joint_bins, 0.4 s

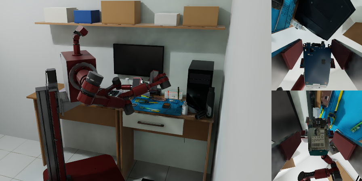R joints 152 -118 -59 -57 19 102 30, 561 59 208, 6 86 -51, -31 -47 -82, 67. L joints -94 -123 87 -110 -53 59 -52, 584 109 166, 69 -71 14, 32 47 82, 55. Camera -252 -1654 848, 35 87 -34, 93 -38 0

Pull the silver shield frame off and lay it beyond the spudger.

123 126 127 132 130 121 121 182 128 128 128 128 128 128 128 118
